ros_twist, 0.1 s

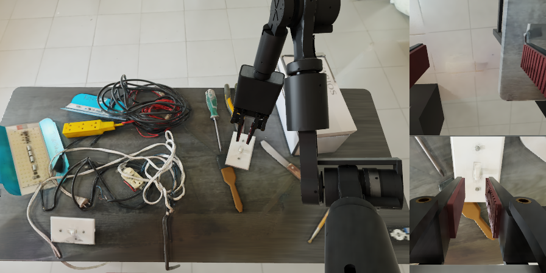R 510 -379 100, -20 6 -98, -27 -96 -1, 21. L 371 461 143, -1 -1 -100, 0 -100 1, 86. Camera 174 -272 764, 45 0 -89, 1 -100 0

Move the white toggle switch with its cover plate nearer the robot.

right_twist: {linear: {x: 0.007, y: 0.010, z: -0.012}, angular: {x: 0.00, y: 0.00, z: 0.00}}
right_gripper: {position: 0.022}
left_twist: {linear: {x: 0.000, y: 0.000, z: 0.000}, angular: {x: 0.00, y: 0.00, z: 0.00}}
left_gripper: {position: 0.086}
